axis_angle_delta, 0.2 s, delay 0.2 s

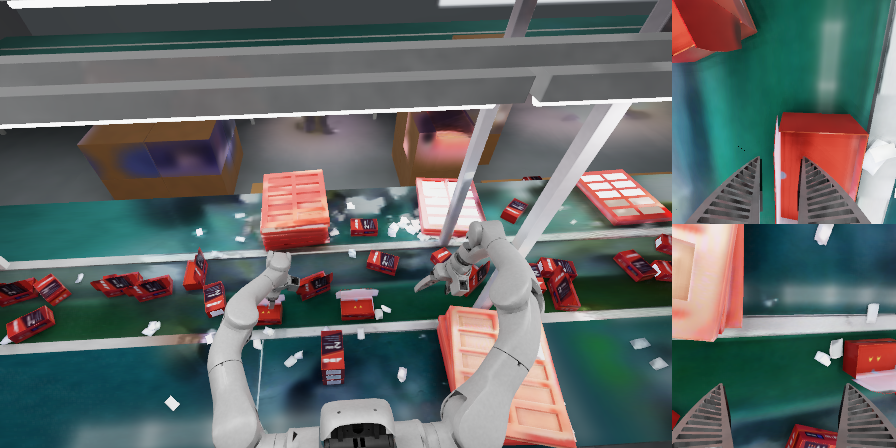R 557 -363 200, 10 25 -96, 0 97 25, 118. L 637 292 48, 7 25 -97, -100 0 -7, 38. Camera -107 34 1324, 68 -3 -73, -6 -100 -2

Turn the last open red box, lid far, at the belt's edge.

right position: 0.0 0.0 0.0; rotation: 0.78 -0.42 0.46 0.1; gripper: 11.8
left position: 0.2 -0.7 2.7; rotation: 0.05 0.33 0.94 0.3; gripper: 4.0
